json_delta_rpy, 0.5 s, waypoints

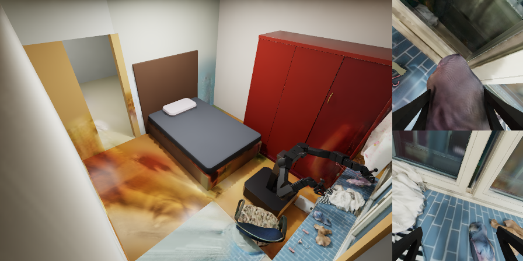R 585 -269 200, 97 6 -24, 13 -95 28, 99. L 824 213 239, 70 17 -70, 57 -73 38, 68. Base. Camera 663 -1976 1852, -62 50 -61, 63 78 0

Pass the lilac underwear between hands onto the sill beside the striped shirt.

{"right": {"position": {"x": -4.0, "y": 66.2, "z": 24.8}, "rotation": {"roll": -3.0, "pitch": -7.7, "yaw": 1.0}, "grip": 1.00}, "left": {"position": {"x": -0.2, "y": -63.0, "z": 44.5}, "rotation": {"roll": -4.7, "pitch": -10.9, "yaw": -2.2}, "grip": 0.30}}
